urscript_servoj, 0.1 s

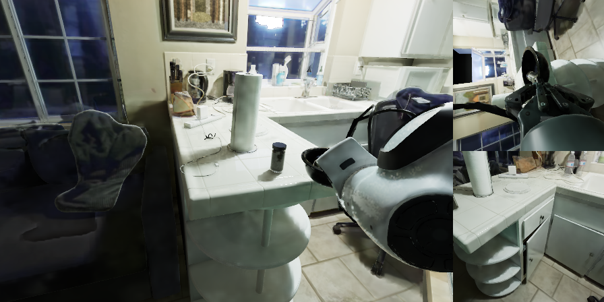R joints 18 -7 28 -149 -57 94 54, 369 63 409, 35 -87 -35, -13 32 -94, 3. Camera 299 581 657, 57 -72 -40, -78 -63 2
servoj([0.3195, -0.1191, 0.4943, -2.5924, -0.9928, 1.6335, 0.9468])
rq_move(247)

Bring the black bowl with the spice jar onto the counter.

servoj([0.2709, -0.1550, 0.4409, -2.6377, -1.1028, 1.7178, 0.9101])
rq_move(255)
